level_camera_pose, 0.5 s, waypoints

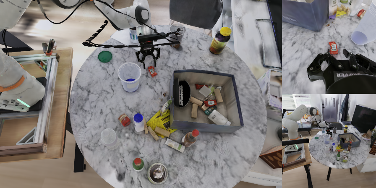R 53 856 615, 16 71 -68, -97 -3 -26, 60. Camera 880, 0 89 45, 100 0 0
R513714404516571432403497474060

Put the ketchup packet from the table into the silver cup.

R515717403520571432404499472060
